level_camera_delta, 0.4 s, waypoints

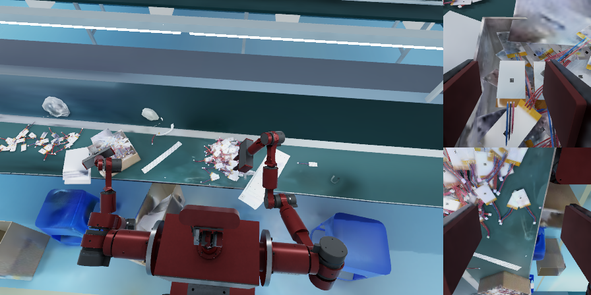R 89 1153 623, -42 91 4, -9 0 -100, 54. L -703 1204 717, -47 64 61, 79 0 61, 41. Camera 1335, 1 84 53, 100 -1 0

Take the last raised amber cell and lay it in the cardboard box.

R500500500500500500499 L539482522479501478501
